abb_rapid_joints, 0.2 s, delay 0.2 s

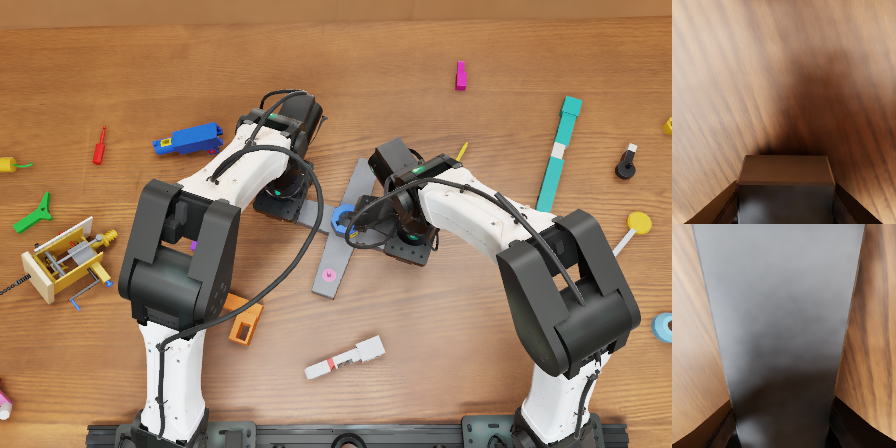R joints 28 114 70 -48 0 -40, 304 -92 15, 0 -1 -100, 94 -35 0, 41. L joints -21 124 87 -53 0 -91, 376 106 17, 0 0 -100, 94 -35 0, 41. Camera 21 36 913, 34 -1 -94, -2 -100 0
T_ROB_R: MoveAbsJ [27.7,113.5,69.6,-48.2,0.4,-40.4], vmax, fine, tool0;
T_ROB_R: g_MoveTo 40.9;
T_ROB_L: MoveAbsJ [-20.7,124.4,87.4,-53.2,-0.2,-91.0], vmax, fine, tool0;
T_ROB_L: g_MoveTo 41.0;

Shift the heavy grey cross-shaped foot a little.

T_ROB_R: MoveAbsJ [27.8,112.5,71.4,-50.6,0.6,-40.2], vmax, fine, tool0;
T_ROB_R: g_MoveTo 0.0;
T_ROB_L: MoveAbsJ [-20.7,123.3,88.8,-55.2,-0.4,-91.0], vmax, fine, tool0;
T_ROB_L: g_MoveTo 0.0;
